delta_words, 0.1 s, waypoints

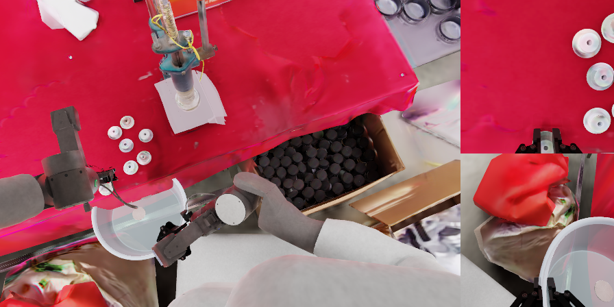R -163 933 39, -69 64 -35, -56 -15 82, 6. L -288 860 191, -8 97 23, 95 0 32, 14. Camera 879, 0 96 28, 100 0 0

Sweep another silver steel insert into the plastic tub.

R right 1 tipaway 0 close 6 L right 9 near 16 tipnear 1 close 1
